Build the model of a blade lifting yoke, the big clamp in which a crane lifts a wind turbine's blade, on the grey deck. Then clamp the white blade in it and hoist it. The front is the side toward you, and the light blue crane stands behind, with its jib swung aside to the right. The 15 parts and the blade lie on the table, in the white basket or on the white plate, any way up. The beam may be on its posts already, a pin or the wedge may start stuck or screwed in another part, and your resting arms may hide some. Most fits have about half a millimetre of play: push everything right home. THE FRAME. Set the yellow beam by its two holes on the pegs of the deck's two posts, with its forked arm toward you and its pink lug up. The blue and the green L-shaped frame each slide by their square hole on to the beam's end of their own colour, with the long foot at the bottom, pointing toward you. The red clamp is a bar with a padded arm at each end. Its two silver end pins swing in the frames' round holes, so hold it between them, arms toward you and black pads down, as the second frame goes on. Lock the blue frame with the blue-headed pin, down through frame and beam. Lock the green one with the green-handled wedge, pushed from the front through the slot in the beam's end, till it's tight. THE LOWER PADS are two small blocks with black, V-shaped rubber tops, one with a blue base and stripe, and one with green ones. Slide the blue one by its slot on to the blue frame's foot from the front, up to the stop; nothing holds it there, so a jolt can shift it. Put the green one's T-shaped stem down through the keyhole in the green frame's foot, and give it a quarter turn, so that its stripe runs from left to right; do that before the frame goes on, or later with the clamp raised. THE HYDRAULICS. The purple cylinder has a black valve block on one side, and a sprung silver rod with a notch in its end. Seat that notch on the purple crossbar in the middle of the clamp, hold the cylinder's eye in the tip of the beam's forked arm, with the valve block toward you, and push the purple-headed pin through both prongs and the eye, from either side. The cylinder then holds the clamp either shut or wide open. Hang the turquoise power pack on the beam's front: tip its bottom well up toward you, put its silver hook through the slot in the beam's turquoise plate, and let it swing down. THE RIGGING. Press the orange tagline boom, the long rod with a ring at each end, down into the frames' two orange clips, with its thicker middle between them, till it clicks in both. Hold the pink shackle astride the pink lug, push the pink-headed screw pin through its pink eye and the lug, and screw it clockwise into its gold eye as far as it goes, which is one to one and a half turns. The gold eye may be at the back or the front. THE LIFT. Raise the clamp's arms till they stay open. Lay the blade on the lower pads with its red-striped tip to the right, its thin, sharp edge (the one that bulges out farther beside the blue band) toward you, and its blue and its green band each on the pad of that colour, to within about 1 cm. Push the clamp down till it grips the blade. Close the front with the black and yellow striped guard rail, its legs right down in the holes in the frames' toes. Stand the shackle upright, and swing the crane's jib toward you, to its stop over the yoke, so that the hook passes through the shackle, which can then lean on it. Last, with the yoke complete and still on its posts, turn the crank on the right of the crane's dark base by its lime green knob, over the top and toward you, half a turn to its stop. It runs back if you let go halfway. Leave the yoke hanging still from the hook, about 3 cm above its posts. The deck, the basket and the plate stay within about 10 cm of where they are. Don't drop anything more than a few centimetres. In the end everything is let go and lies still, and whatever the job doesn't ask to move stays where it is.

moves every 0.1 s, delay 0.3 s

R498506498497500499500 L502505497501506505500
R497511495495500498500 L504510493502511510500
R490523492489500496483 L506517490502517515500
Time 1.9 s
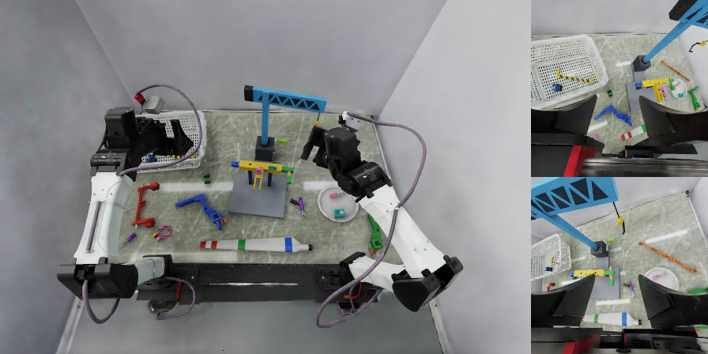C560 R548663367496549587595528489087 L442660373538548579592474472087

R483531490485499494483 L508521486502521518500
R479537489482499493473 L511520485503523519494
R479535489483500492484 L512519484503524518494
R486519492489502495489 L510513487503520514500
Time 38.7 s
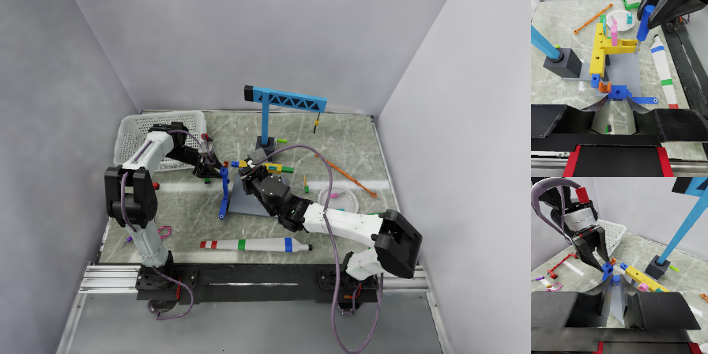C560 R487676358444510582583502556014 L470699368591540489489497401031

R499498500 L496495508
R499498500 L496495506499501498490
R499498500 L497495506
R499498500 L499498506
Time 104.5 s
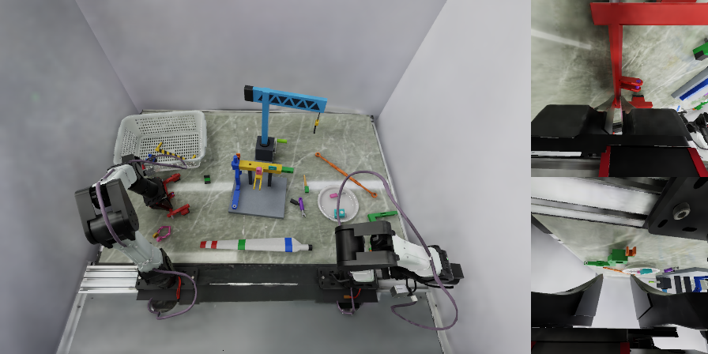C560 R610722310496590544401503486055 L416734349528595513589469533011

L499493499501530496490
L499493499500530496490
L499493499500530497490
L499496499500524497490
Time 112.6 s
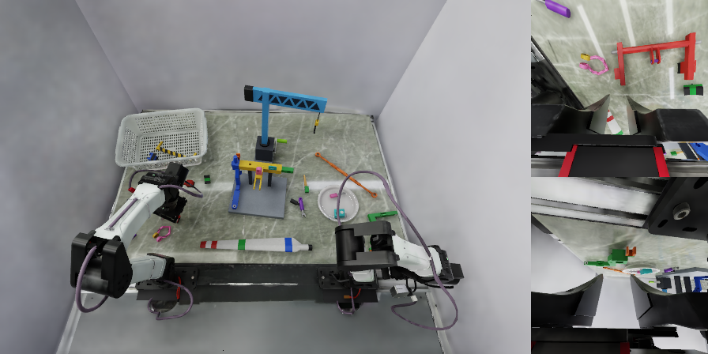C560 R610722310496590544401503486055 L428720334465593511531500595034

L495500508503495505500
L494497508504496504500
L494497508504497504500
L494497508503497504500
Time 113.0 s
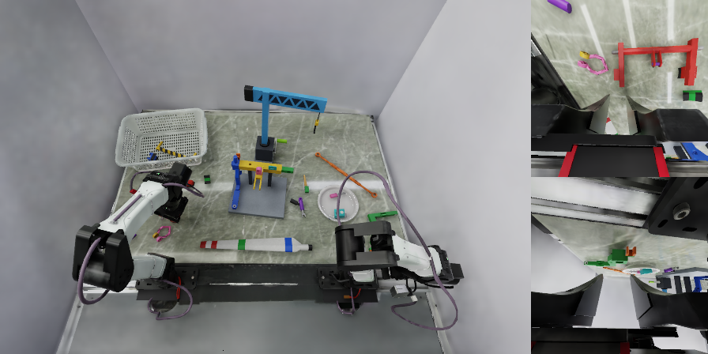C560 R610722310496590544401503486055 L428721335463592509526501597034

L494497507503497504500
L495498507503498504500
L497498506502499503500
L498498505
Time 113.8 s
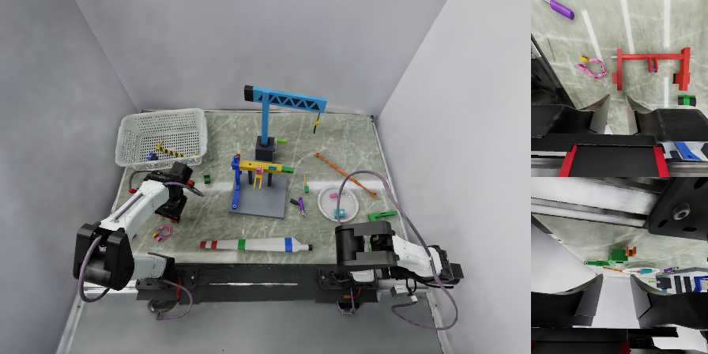C560 R610722310496590544401503486055 L427721336459590511523499597034

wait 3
R500503501 L500504500500499499500
R500506503500501501500 L499508502501498498500
R498510505 L498512502501498498500
R495514507 L498517501501498498500
R493518507500502503500 L497521497
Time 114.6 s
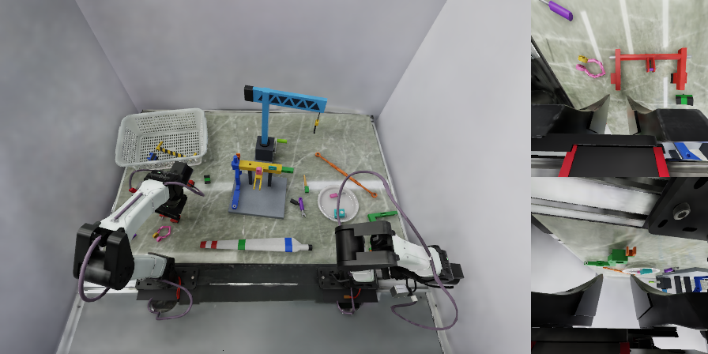C560 R610722310497590544401503486055 L427721337459590512523498597034

R494518507500502503500 L495522495
R497514505 L495518496
R498513504 L496516496
R498512504 L496515495
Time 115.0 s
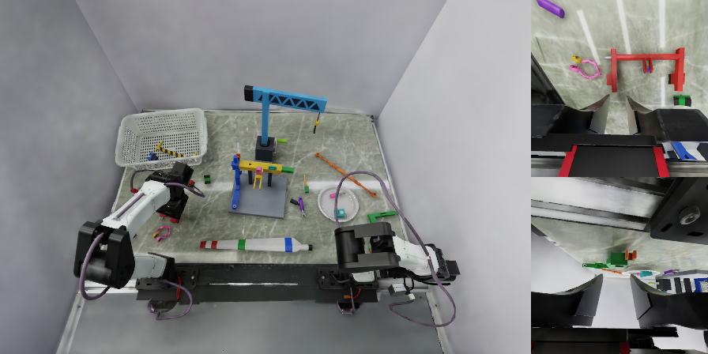C560 R610725312496590543401503485055 L427723339459590514523496597034

R496513504 L496516494497500499500
R496512504 L496515494497500499500
R496511503 L496515493496500499500
R495511503 L496515492496500499500
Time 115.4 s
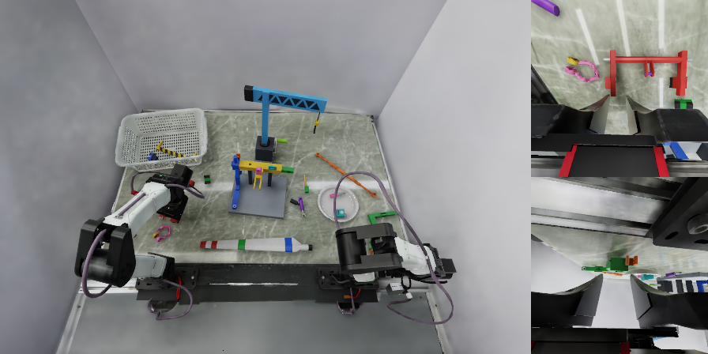C560 R610728313496590543401503486055 L426726339459590514521494598034

R495509503 L496513491496501499500
R494507502 L497511491497501499500
R495505502 L497509492497501499500
R495504501 L497508492497500498500
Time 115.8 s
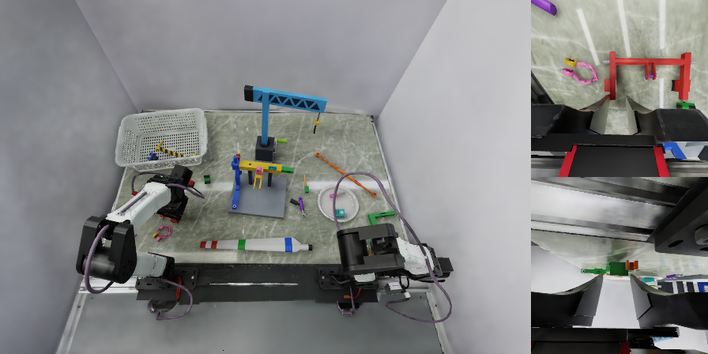C560 R610730313497590543401503486055 L426728340459590513521495598034

R495505501501501503500 L497507492497500499500
R494504501501501503500 L497507491497500499500
R495504501 L499506492497501498500
R497501501 L500504495
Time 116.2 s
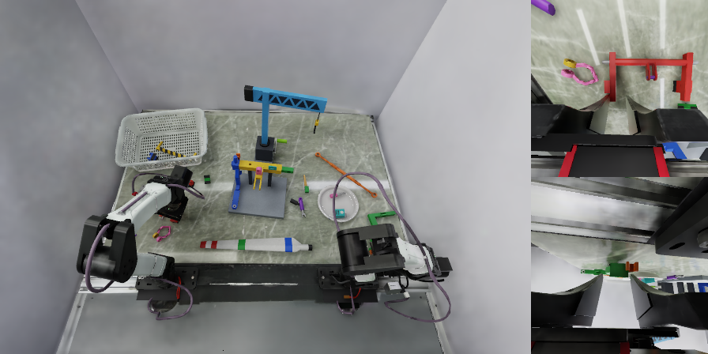C560 R610731313497590543401503486055 L425729340459590513521495598034

R500500501 L501501499
hold
hold
R500499501500500500460 L500500500501500500466
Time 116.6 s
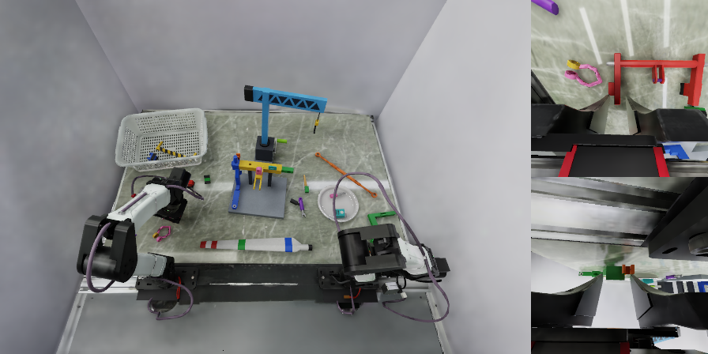C560 R608732313495590543401501487055 L425731338460591511521498598034

R500500501500500500460 L500499500501499501466
R500500500500500500460 L499499500501499501479
R500500500500499500468 L499499501501499501490
R500500500500499500469 L499499501501499501490
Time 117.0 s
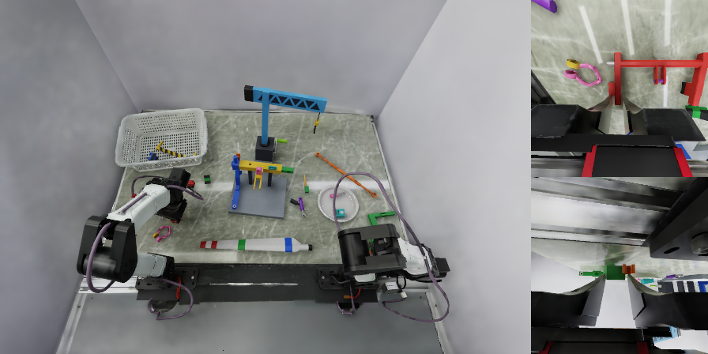C560 R608732314495590544401501487038 L425731337461591511522498598016

R500500500500499500469 L499499501501499501490
hold
hold
hold
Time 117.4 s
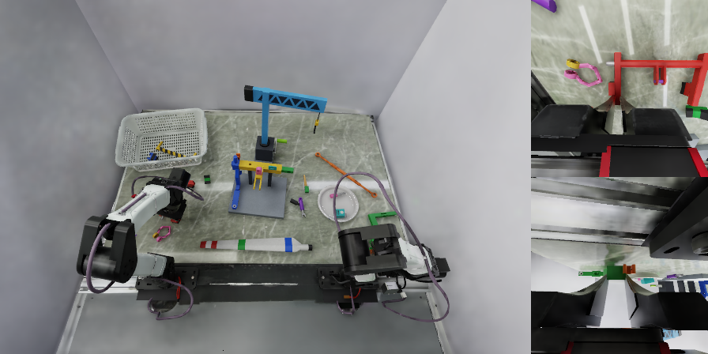C560 R608732314495590544401500488032 L425731337461591511522498598011

hold
hold
hold
hold
hold
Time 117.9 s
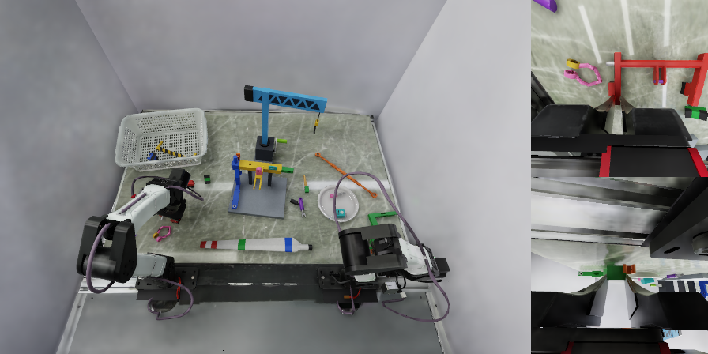C560 R608732314495590544401500488032 L425731337461591511521497598011

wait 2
R497495500499499501490 L500494497498501500490
R494490500499499503490 L499489494497501500490
R494482499500497501490 L499481493497505501490
R496474498501495499490 L499473495498508501490
R499474497503488494490 L502471494500516501490
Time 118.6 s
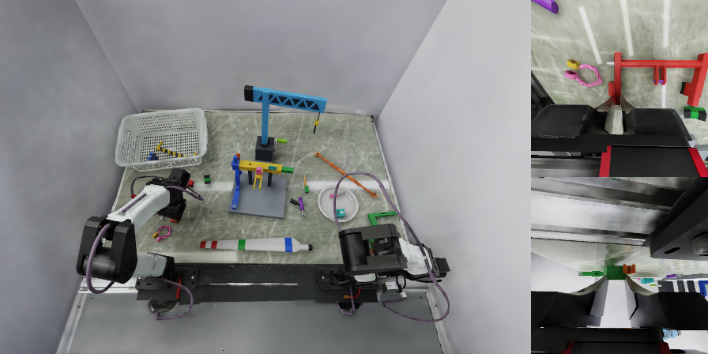C560 R608732314494590544401500487032 L425731337460591511521497598011

R498478497504482491490 L504473492501522502490
R495482497505477491490 L510477486500526503490
R493483498506475491490 L515482482499528504490
R493483499507474491490 L522488481498528504490
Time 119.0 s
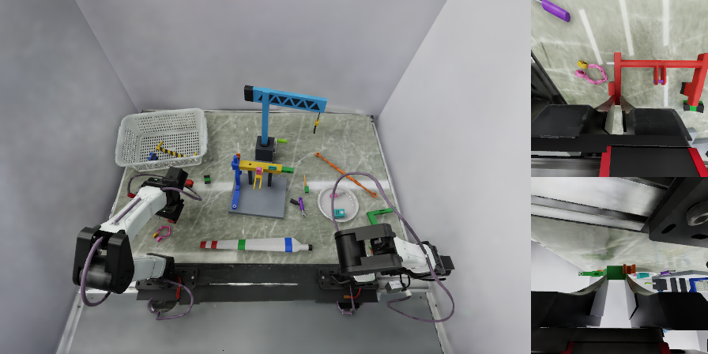C560 R607727314493590544402503479032 L424725335460591514526497596011

R493483500509475491490 L526492481497527504490
R491483501509475491490 L533494485498527504490
R490482503510475492490 L537495488499526504490
R490482504510476492490 L541495494500525504490
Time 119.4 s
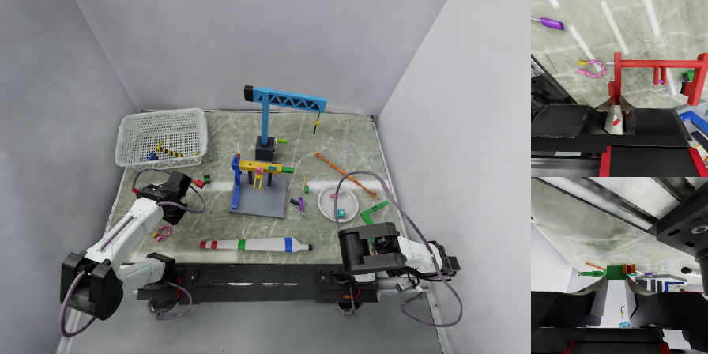C560 R606723312489589544411511456032 L430718332464589529551492586011

R490482505510476492490 L543493499501524503490
R492485505509482494490 L534493503501516502490
R491485506509482494490 L537491509503516501490
R491485506510482494490 L541491512504517500490
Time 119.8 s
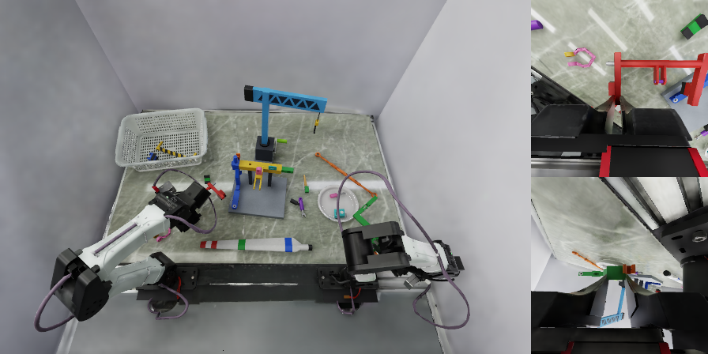C560 R603721312486588546425521437032 L442717327471588538574495567011

R492486507509484495490 L539491512504516500490
R492485507509484495490 L546491515504519499490
R491485508510483495490 L547491518504520499490
R492485508509485496490 L545492518504519499490
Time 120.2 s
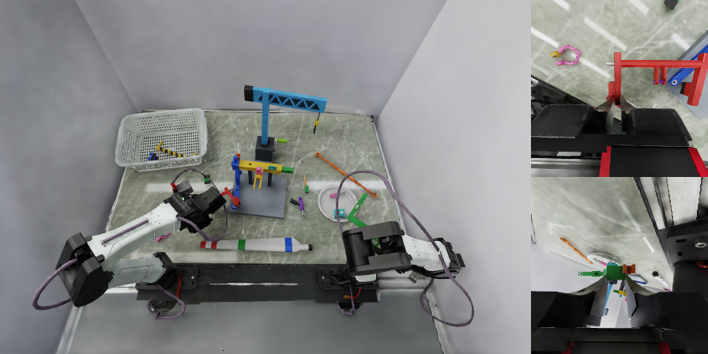C560 R601719312483586547440529425032 L452717327476587542585498552011

R491485508510484495490 L548493521504521499490
R490485509510483495490 L549493523504523499490
R491486508509485496490 L544492522504521499490
R490485510510484495490 L546492526504523498490
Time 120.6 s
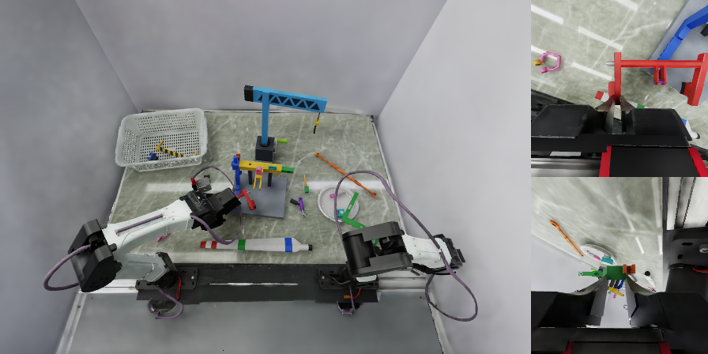C560 R599717313479585548456536418032 L463717329482587547593499537011

R489485510511482494490 L546492530504525498490
R487484512513479493490 L547493535504528499490
R487483513514478492490 L547494539503529498490
R487483514514478492490 L539494539502525497490
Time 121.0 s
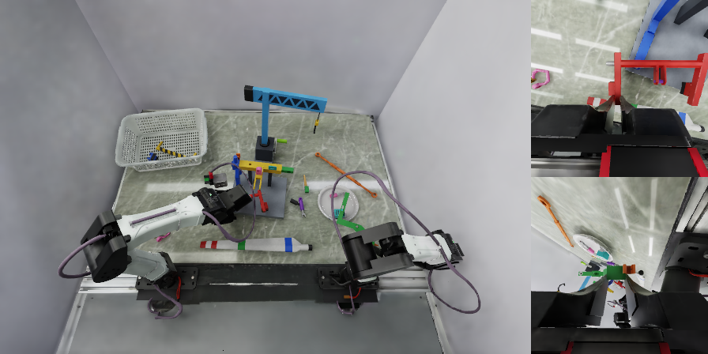C560 R596716314475584549472542414032 L472716334489585551598501520011

R487482514514478492490 L531493540502519496490
R487483515515478492490 L524492533502513496490
R487483516515478492490 L521493526502509495490
R486484517516478492490 L520493517501507495490
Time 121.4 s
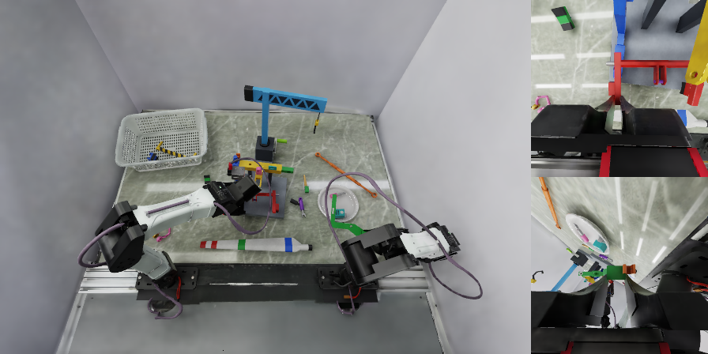C560 R593714316469582549497550414032 L480717343497585553600504498011

R487483518516479492490 L518494513501506494490
R488483519517479492490 L518493511501505494490
R489484521517479492490 L517494510501504494490
R489485522518479492490 L516494510501503494490
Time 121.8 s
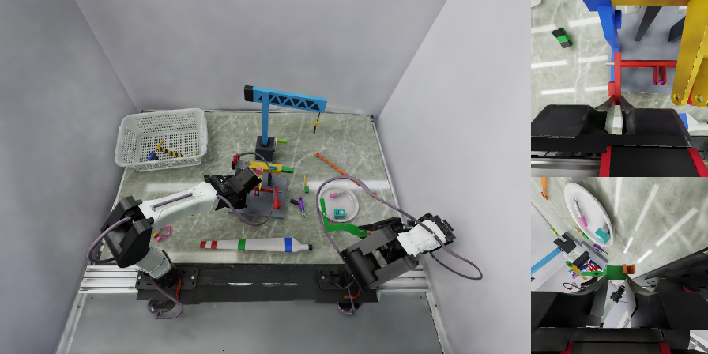C560 R589712319463579548522558421032 L482716348500584554600506492011

R490485523519479492490 L516494510501503494490
R490485524519479493490 L515494509501502494490
R490484526520479493490 L511496506501502496490
R490485527520479493490 L506498502
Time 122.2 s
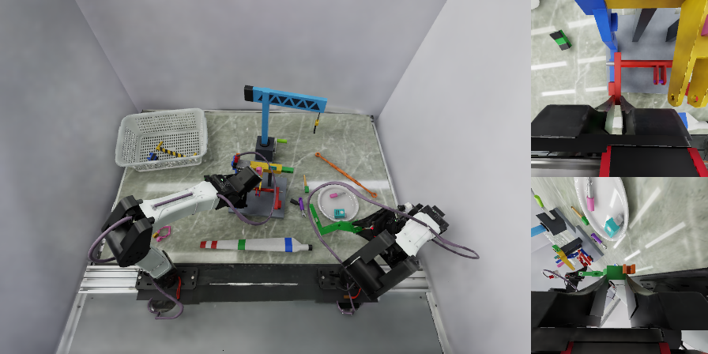C560 R584711323457577546543563435032 L483716349501584554599505490011

R490485527520479494490
R490486528520479495490
R489485529520479495490
R488485530521479496490
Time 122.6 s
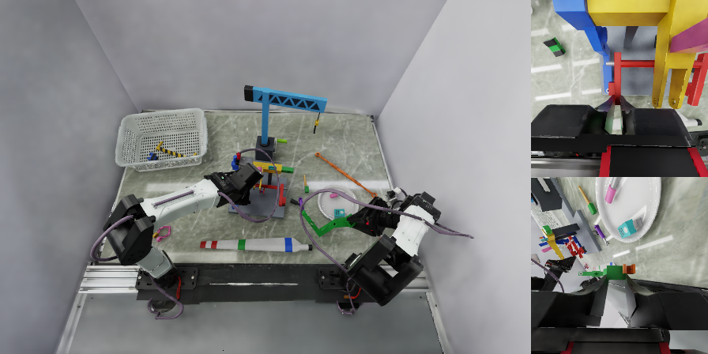C560 R580709328451575545561566456032 L486715351506584554599500488011

R488485530521478496490
R488484530522478496490
R487485531522478497490
R486484531522478497490
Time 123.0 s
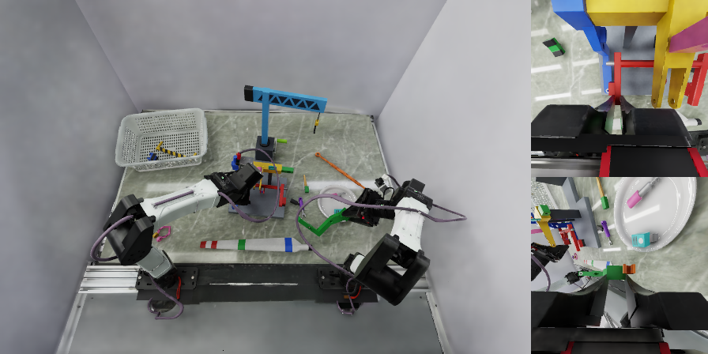C560 R576708333445573542573566481032 L486715351507584554599500488011

R485484531522478498490
R485484531523478498490
R485483531523478499490
R484483531523478500490
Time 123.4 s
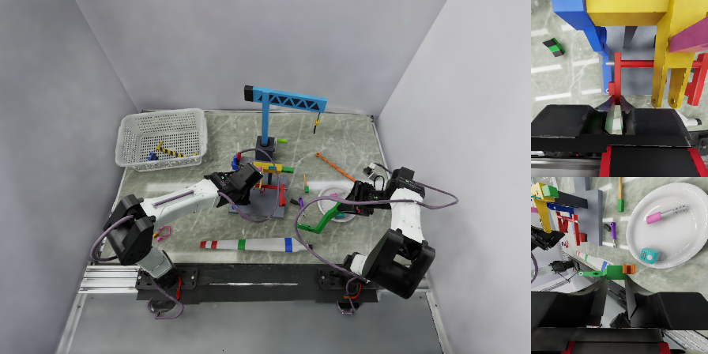C560 R572707339439570538577563507032 L486715351507584554599500488011

R483483531523478500490
R482483531523477500490
R482482530523477501490
R482482530524477502490
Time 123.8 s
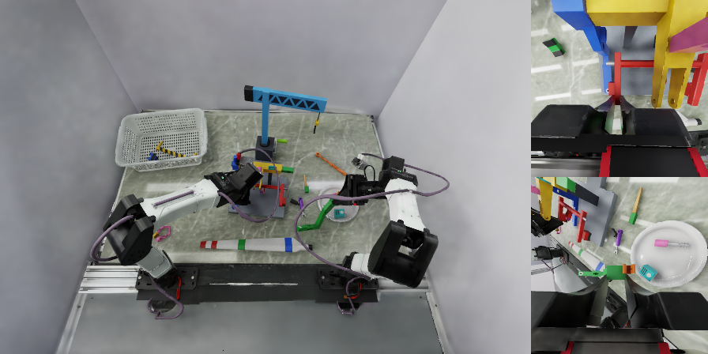C560 R568706346434567533575557533032 L486715351507584554599500488011

R481482529524477502490
R480482527524478503490
R479481527523478503490
R479481527523478504490
